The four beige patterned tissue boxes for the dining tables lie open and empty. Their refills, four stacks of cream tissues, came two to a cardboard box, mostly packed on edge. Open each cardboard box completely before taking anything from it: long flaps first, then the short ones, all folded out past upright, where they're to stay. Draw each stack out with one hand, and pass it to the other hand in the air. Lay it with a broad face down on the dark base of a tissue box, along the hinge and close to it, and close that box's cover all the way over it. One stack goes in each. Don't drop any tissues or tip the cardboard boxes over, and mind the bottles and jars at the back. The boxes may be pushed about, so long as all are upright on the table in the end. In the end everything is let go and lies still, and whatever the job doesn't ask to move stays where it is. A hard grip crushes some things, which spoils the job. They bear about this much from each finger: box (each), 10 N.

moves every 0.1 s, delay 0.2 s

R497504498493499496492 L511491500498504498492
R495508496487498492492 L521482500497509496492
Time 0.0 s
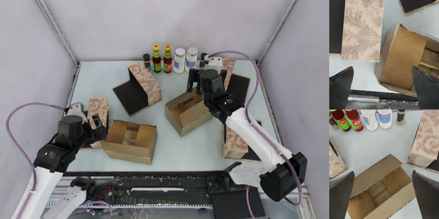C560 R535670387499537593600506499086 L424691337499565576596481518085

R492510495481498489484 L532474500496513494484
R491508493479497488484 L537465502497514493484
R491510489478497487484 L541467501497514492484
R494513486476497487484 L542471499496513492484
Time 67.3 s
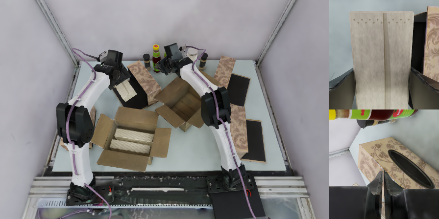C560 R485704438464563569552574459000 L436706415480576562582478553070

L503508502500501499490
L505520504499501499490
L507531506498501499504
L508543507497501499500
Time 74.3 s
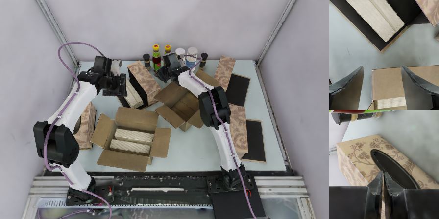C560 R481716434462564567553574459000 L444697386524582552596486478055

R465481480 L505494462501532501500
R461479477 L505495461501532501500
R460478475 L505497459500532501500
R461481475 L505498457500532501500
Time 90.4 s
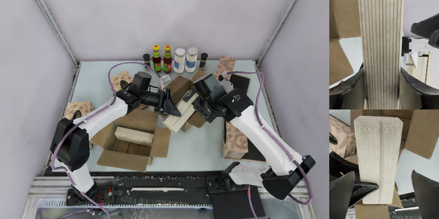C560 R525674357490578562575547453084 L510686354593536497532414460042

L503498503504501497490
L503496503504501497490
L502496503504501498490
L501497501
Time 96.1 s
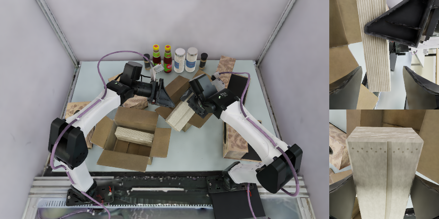C560 R527686369492578562575545452071 L502675361594534499528422444059

R539504483490485496490 L462531484514517517500
R537506484490484496490 L461531485515517517500
R536507484491483497490 L461529486517516517500
R535506484492483498490 L461529487517516518500
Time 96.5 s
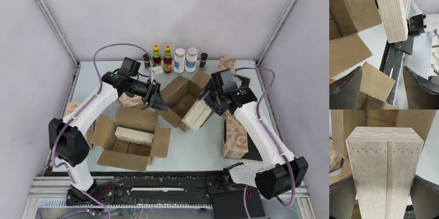C560 R543686368494582557580538453071 L495679357588546491525437426059

R534506485492483498490 L461528487518516518500
R533508486492483498490 L460525486519516518500
R531509487491483499490 L460521486520516517500
R531510489491483499490 L460519484520516516500
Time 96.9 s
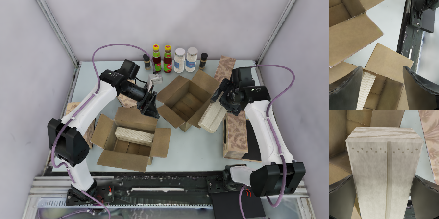C560 R558688366495585552585531458071 L487686355579559487520455413059

R531510491491483500490 L459518481520517516500
R531509491492483500490 L460520479519517517500
R531509492492483500490 L461522480519517517500
R530510492493483501490 L462524480518517518500
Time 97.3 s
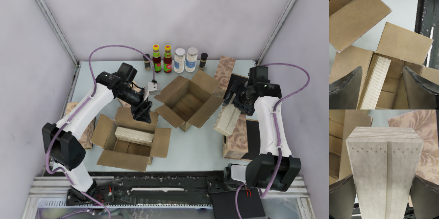C560 R572692366495589545590523463071 L479689353571570491510478403059

R530510492493484501490 L463524481519517518500
R530511492493484501490 L465523483519518517500
R529511492493484501490 L466523486520518517500
R529511493493485501490 L473517491515513513500
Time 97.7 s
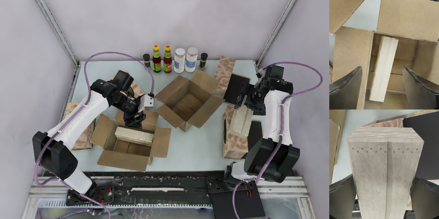C560 R586696365496592539594516470071 L470695348559580496497497400059

R529512493493485502490 L481513495509508509500
R527511493493486502490 L487509498504504506500
R522510493493487503490 L490509497501502505500
R515508493494489504490 L490509494499501505500
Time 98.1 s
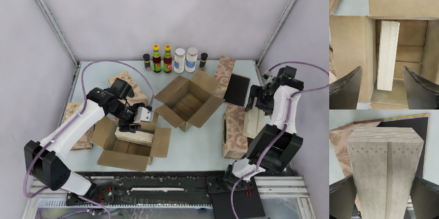C560 R600700365498594533597510478071 L466697347554584501486510401059

R505504492495491505490 L490509493498501505500
R502504491496493505490 L491507493498500504500
R501503491496494505490 L493504494498500503500
R502503491496495505490 L495502494
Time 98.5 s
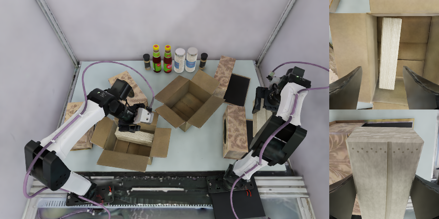C560 R606703366498595530599507486071 L465699347551586502485511402059

R502504492496496505490 L497500495
R501503492496496505490 L499500496
R500503492496497505490 L500500497
R500502493496497505490
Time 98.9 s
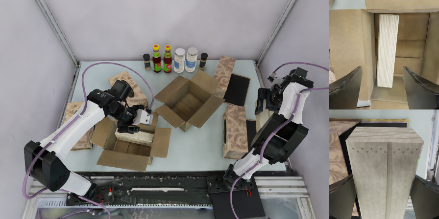C560 R610704365498596529599506489071 L464699346550587501485509402059

R500503492496497505490
R498502492496498505490
R495501492496498506490
R493500492497499506490
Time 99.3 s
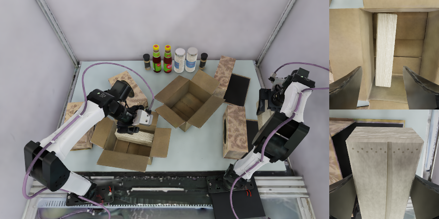C560 R612705365498596528599505491071 L464699345550587500485509402059

R493499493497499506490
R492499492497499506490
R492499492497499506490
R491500492497499506490
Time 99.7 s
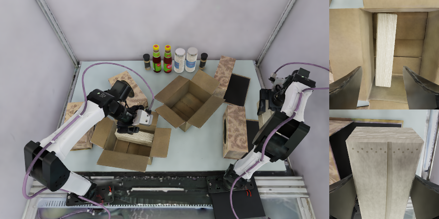C560 R612705365498596528599505491071 L464699345550587500485509402059

R491501493497499506490
R492501496498500505490
R494500499499500503490
R497499500
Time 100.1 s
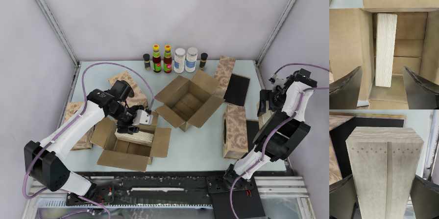C560 R611705363494597525599508491071 L464699345550587500485509402059

hold
hold
hold
hold
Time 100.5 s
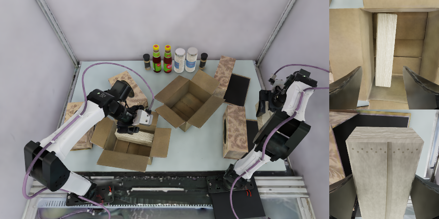C560 R610705363492597524599510492071 L464699345550587500485509402059

L501510501500504500500
L501520502500508500500
L501532501500507500500
L502541501500506499500
R498512495501500502490 L504546503500505499500
R496524488502501504490 L506545506502504498500
R493537485502501506490 L507539509502503497500
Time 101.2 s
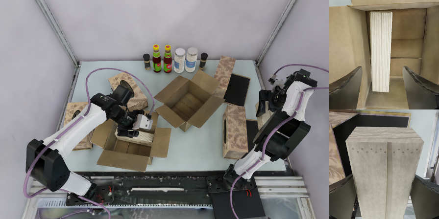C560 R610705363492597524599510492071 L462709343548588496481506402059

R491543482502501507490 L507536508502503497500
R492541489504500506490 L507524508502503497500
R492539495507499505490 L506515507502503497500
R492539499507499505490 L505509505501503498500
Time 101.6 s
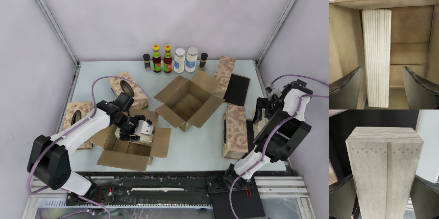C560 R607718358485596522598518488071 L463718344548588497480508402059

R491541501507499505490 L504508503
R493533503506499504490 L503509501
R494528503504499503490 L503509501
R496519502503499502490 L502512501
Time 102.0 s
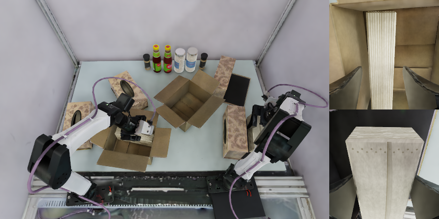C560 R605728357481594527597523488071 L464719345549587499480510403059

R496514499 L502514500
R494511497 L501515500
R493510495499499503490 L501515501
R493509494499499503490 L501516503
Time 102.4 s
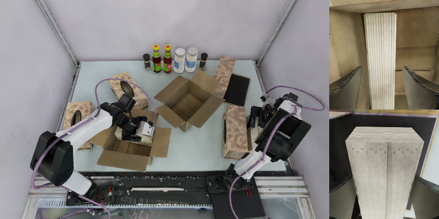C560 R606731359482594530597522489071 L464722345549587496478508403059

R493509494499499503490 L501517504
R492511494499499503490 L501517505
R494512496 L500518504
R496512499 L498516500
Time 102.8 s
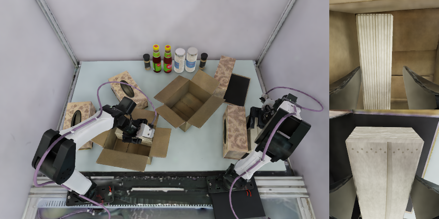C560 R604733357480594529597524489071 L465726345550586497477509403059

R498511501 L496516496497499501500
R499507502500500500514 L494515492495499503492
R499504502500500500513 L493514490494499503492
R499503501500500500511 L494510493495498503484
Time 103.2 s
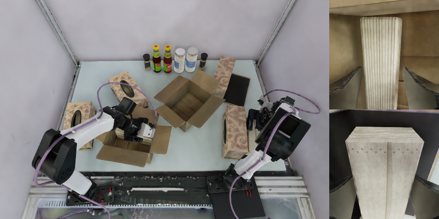C560 R603735357479593529596525489072 L466728347552586499477513404057

R500503500 L495505495497498502484
R499503500 L495504495497498502485
R499503500 L495504495497498502490
R499503499 L495504495497498502492
